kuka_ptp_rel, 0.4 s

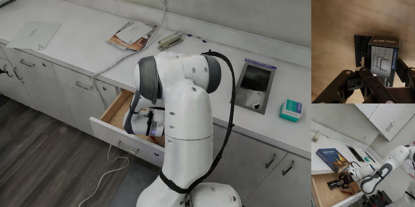R joints 28 39 9 -136 13 197 -76, 463 322 -132, 31 23 -92, -94 -5 -33, 46. Camera -200 2 860, 59 27 -76, 42 -91 1

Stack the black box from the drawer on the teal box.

PTP_REL {A1 -1.44, A2 -13.70, A3 1.57, A4 -9.73, A5 0.85, A6 -4.10, A7 0.37}
GRIP(5.5)
